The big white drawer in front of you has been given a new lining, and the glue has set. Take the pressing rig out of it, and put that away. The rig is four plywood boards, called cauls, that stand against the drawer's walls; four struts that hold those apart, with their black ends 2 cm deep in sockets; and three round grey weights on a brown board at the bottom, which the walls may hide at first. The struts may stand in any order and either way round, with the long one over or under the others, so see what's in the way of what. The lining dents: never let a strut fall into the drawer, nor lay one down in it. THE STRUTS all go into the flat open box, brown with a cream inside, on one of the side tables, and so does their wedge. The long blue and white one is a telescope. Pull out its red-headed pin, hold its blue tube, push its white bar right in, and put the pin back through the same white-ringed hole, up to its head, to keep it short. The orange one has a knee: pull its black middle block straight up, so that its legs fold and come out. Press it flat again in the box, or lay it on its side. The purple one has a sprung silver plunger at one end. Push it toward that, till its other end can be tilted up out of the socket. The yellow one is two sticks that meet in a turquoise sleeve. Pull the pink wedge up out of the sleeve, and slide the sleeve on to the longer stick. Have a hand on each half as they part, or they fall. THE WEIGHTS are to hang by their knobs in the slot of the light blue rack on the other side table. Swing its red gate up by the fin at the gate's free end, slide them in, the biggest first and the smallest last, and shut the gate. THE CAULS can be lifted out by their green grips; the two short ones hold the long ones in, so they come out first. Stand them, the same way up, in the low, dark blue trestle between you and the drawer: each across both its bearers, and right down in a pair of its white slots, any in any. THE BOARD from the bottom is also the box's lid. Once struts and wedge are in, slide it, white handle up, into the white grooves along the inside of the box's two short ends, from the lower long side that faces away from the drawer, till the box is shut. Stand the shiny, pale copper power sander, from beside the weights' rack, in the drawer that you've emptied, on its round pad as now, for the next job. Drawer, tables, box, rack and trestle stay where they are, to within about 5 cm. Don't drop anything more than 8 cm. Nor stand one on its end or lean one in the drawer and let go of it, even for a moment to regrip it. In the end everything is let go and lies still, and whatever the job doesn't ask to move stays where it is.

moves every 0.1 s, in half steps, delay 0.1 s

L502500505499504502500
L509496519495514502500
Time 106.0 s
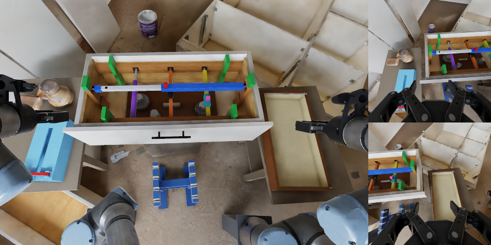C568 R604642305503588547600498497087 L402639312500587549600502498088

L522494541490530504500
L538492570484548508500
L563498600477568514500
L589508630473586519500
L623522657469602522500
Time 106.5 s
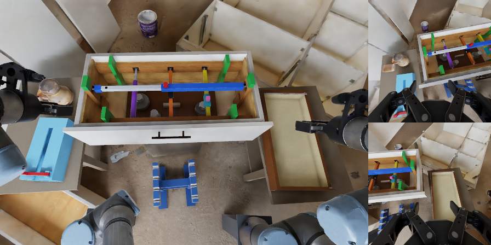C568 R604642305503588547600498497087 L406639319505590543598504480088

L662544678466614525500
L638540642475590520500
L671560647474596522500
L705580643475602524500
L668568611481580520500
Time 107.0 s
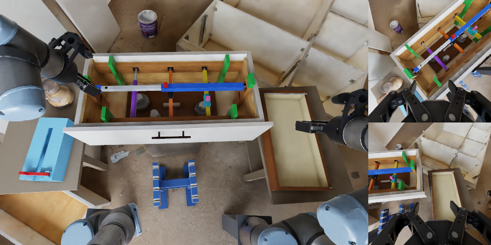C568 R604642305503588547600498497087 L426644342512596524574507433088

L704588608480588522500
L728604597479592524500
L686586573483572519500
L705598563483576519500
L703600547485572520500
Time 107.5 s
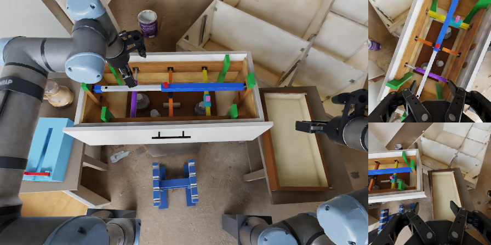C568 R604642305503588547600498497087 L456657358508599508537505407088

L695598535486566518500
L662582522489554515500
L612558512492536510500
L567536506496522505500
L536518502497512503500
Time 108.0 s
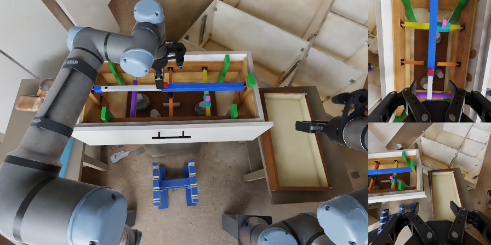C568 R604642305503588547600498497087 L481669363501600501507501400088

L517510501
L508504501
L504502502
hold
hold
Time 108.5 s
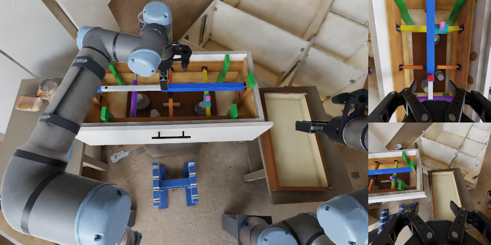C568 R604642305503588547600498497087 L485671363500600500503500400088

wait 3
R499500502
R492498508498504504500
R486498518498510506500
R474496531494516510500
R462494545492522514500
R450496557490530520500
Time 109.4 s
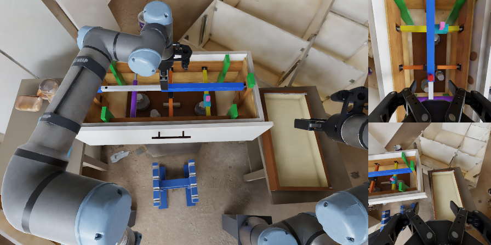C568 R603641307503589546600500494087 L485671363500600500502500400088

R439496570486536522500
R426500580486544524500
R415504590483550525500
R405508599480554527500
R394514605480558528500
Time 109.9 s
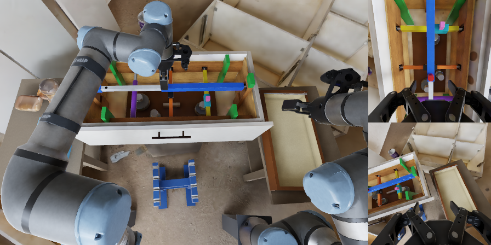C568 R595641316501592540597509477087 L485671363500600500503500400088

R385522610478562528500
R375530613476566527500
R368540614475570524500
R361548616474572522500
R358558612475574520500
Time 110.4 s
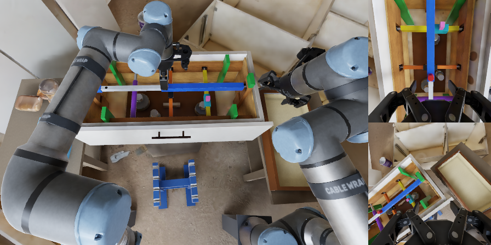C568 R577645334498596528580518443087 L485671363500600500503500400088

R355566609473574517500
R353574604474574515500
R354580596476574512500
R357584588476572510500
R361588579478568506500
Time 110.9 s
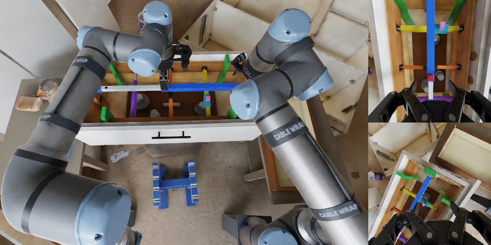C568 R556654350498599516551514415087 L485671363500600500503500400088

R369588571479564504500
R377586562480560502500
R390582552482554501500
R402576544485548500500
R416566535487540499500
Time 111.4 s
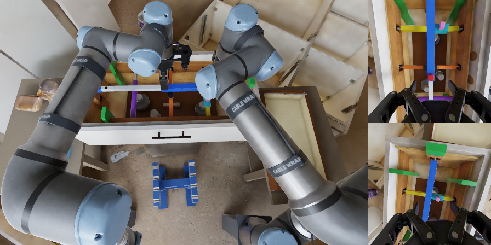C568 R537667361499600505520505402087 L485671363500600500503500400088

R433554526490532498500
R451540519492522499500
R469526511494514500500
R482514506498508499500
R490508502
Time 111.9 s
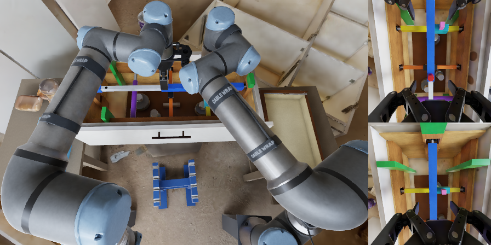C568 R528675365500600500505500400087 L485671363500600500503500400088

R493504501
R496502500
hold
hold
hold
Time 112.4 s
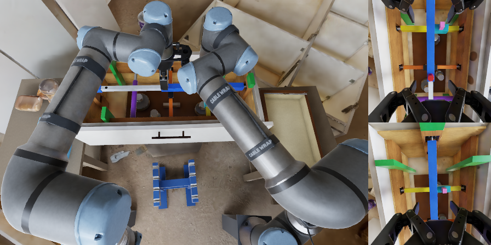C568 R526675365501600500503500400087 L485671363500600500503500400088

hold
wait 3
R500510500497500501460 L500512500500500500460
R500522500497500501460 L499522502500500500460
R500534500497500501460 L499532502500500500460
R500536500 L499532502
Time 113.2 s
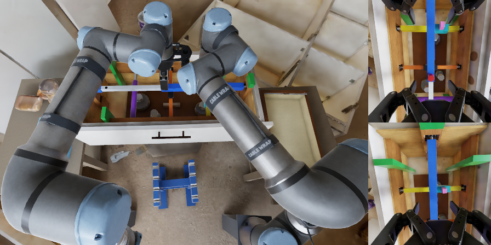C568 R526676365501600500503500400080 L485672364500600500503500400081

R500540500500500500475 L499536502500500500466
R500540500500500500490 L499536502498500499481
R500540500 L497538501498500499493
R500540500 L497536503498500499493
R500532500 L497530501
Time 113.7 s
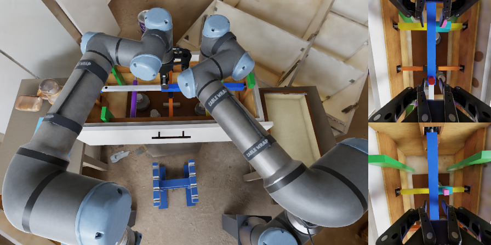C568 R526682365500600499503499400048 L485676364500600500503500400042

R500522500498500499460 L497522501500500500460
R500514500498500499460 L497514501500500500460
R500506500498500499460 L499510502500500500460
L497506501
R500502500500502500467 L500504500500500500473
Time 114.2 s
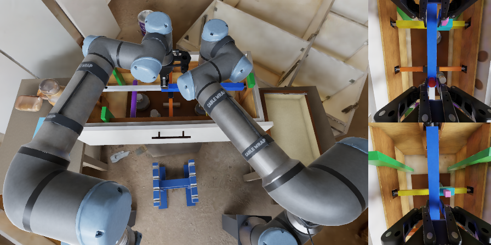C568 R526685365501600499503499400030 L485679364500600499503499400024

R500500500500502500473 L498504499500500500480
R500500500500502500473 L498504499500500500480
R500500500500500500473 L498504499500500500480
hold
hold
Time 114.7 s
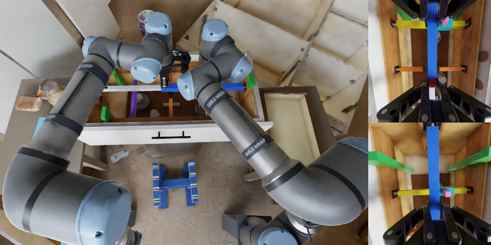C568 R526685365501600499503499400027 L485679364500600500502500400021

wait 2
L500496500
L500488500
L500482500
L500478500
L499476502
L500478500
L500480500
L500482500
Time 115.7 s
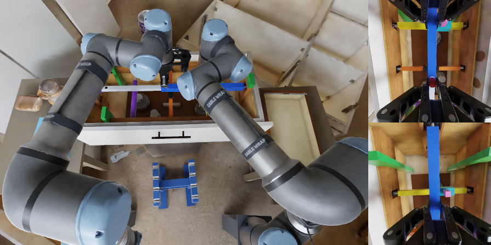C568 R526685365501600499503499400027 L485677364500600499502499400021

L500482500
L500482500
L500484500
L500484500
L500486500
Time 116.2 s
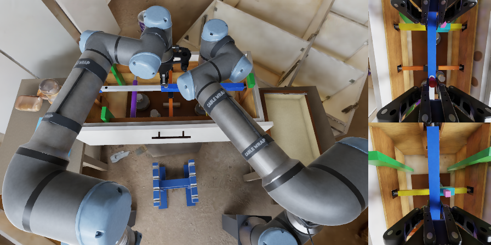C568 R526685365501600499503499400027 L485675364500600499502499400021

L500486500
L500486500
L500486500
L500488500
L500488500
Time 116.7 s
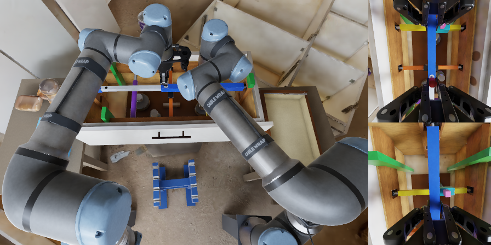C568 R526685365501600499503499400027 L485673364500600499502499400021

L500488500
L500488500
L500488500
L500488500
L500488500
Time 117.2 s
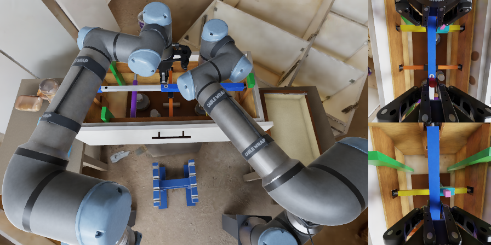C568 R526685365501600499503499400027 L485672364500600499502499400021

L500490500
L498492499
L500494500
L500496500
L500496500
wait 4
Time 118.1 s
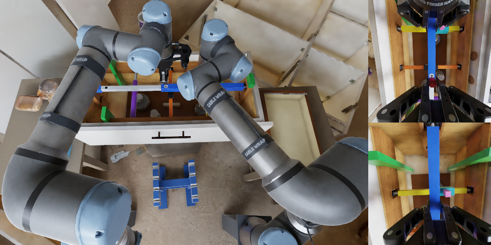C568 R526685365501600499503499400027 L485671364500600499502499400021

R498500499 L498498499
R496500500 L496500500
R496500500 L494500500
R494500500 L494500500
R491500501 L494502500
R491500501 L494502500
R491500501 L494504500
R491500501 L492504499
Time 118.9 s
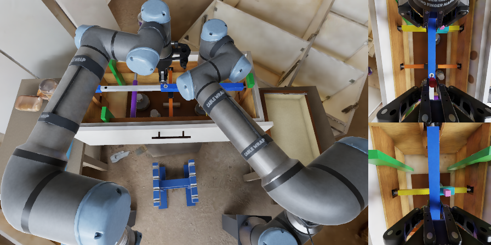C568 R526685365501600499503499400027 L484670364500600500503500400021

R489500500 L492504499
R489500500 L492502499
R487500499 L491502501
R485500500 L489502500
R483500499 L489502500
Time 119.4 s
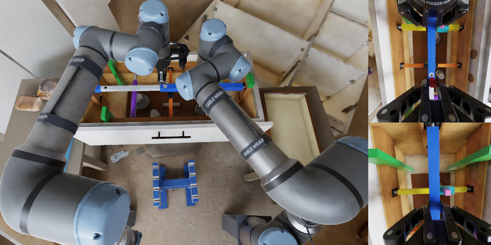C568 R525685365501600499503499400027 L483670364500600500503500400021

R481500499 L487502499
R481500499 L487504499
R481500499 L485504500
R477500499 L483504499
R472500499 L478502500
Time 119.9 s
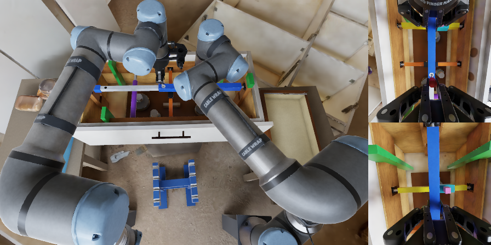C568 R523685365501600499503499400027 L481670364500600500503500400021

R470500499 L477502499
R470498500 L474502500
R468498500 L472502499
R468498500 L472502499
R468498500 L472504499
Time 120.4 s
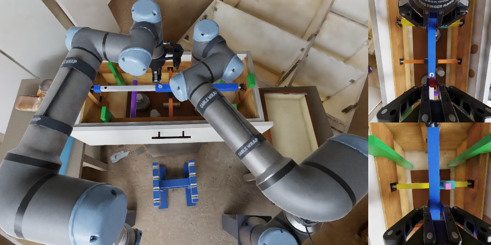C568 R520686364501600499503499400027 L478670364500600500503500400021

R468496500 L472504499
R461496499 L466504499
R457496499 L461502499
R451496499 L455502499
R451496499 L453502498
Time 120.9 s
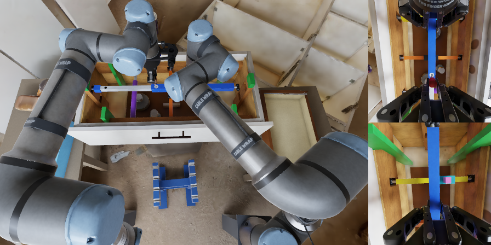C568 R515686364501600499503499400027 L473670364500600500503500400021

R448496500 L453502498
R446498499 L451504497
R446498499 L451504497
R446498499 L451504497
R448496500 L451502499
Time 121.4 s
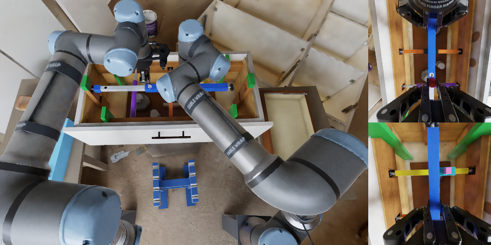C568 R508686364501600499503499400027 L465670364500600500503500400021

R446496499 L451502499
R446496499 L451502499
R449496498 L453502498
R449496498 L453502498
R447496498 L451504497
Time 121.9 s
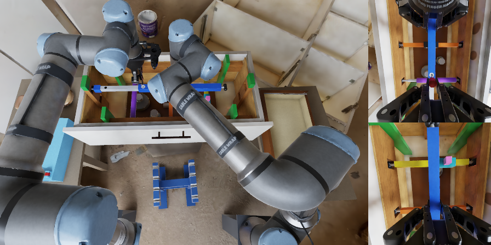C568 R500686364501600499503499400027 L458670363500600500503500400021

R446496499 L451504499
R446498499 L451504499
R446498499 L451504499
R446498499 L451502499
R446496499 L451502497
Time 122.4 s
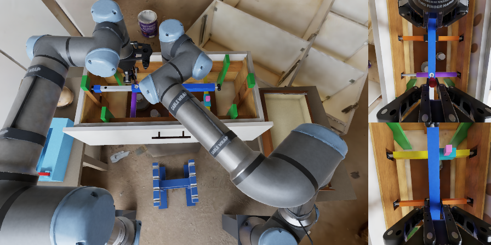C568 R493686364501600499503499400027 L451670363500600500503500400021

R449496498 L453502498
R449496498 L453502498
R447496498 L451502497
R446496499 L451504499
R447496498 L451504497
